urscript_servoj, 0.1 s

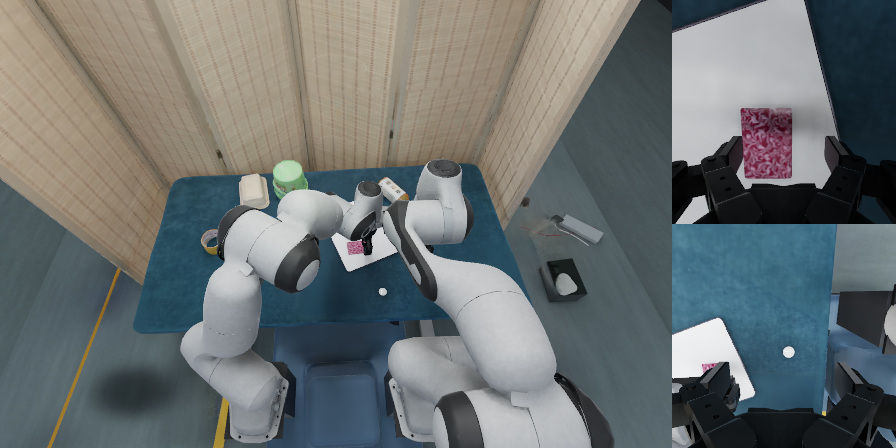R joints 1 -41 1 -154 0 112 44, 323 -239 297, -2 -1 -100, -100 -4 2, 85. L joints -36 25 -1 -120 1 146 1, 466 -103 64, 0 0 -100, -99 -11 0, 68. Camera -155 -21 1169, 54 2 -84, -1 -100 -3
servoj([0.0133, -0.7154, 0.0180, -2.6883, 0.0063, 1.9512, 0.7695]) # right
rq_move(0) # right
servoj([-0.6315, 0.4354, -0.0193, -2.0991, 0.0108, 2.5401, 0.0232]) # left
rq_move(50) # left

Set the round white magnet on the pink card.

servoj([-0.6456, 0.3873, -0.0220, -2.1252, 0.0102, 2.5173, 0.0040]) # left
